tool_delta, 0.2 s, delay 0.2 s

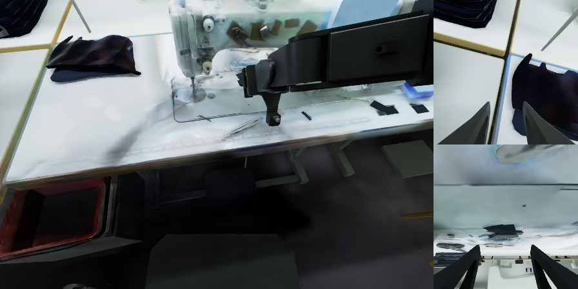R 110 368 396, -10 79 61, -99 0 -16, 59. L -555 283 481, -12 66 74, 92 -20 33, 39. Base. Camera 420, 0 87 50, 100 0 0

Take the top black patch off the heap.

R489501512500497500500 L500500500500500500501
